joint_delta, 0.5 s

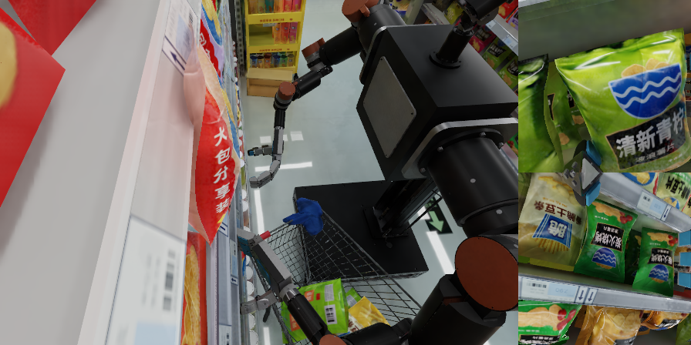R joints 130 -68 -141 -72 -64 -46 10, 456 -186 -380, 99 -10 -9, -13 -93 -33, 138, tips -101 -36 149, -161 -197 129, -134 -217 126, -104 -234 125. L joints -99 -66 -107 100 -91 -82 -27, 551 380 -162, 92 38 -6, 38 -88 27, 117, tips -102 39 146, -145 186 137, -110 194 139, -77 203 138. Camera 484 542 583, -5 -56 -83, -100 9 0

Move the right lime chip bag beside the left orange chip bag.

R500500500500500500500502t500499500i500501500m500501500r500501500 L491503499510501496481483t499500500i500500500m500500500r500500500
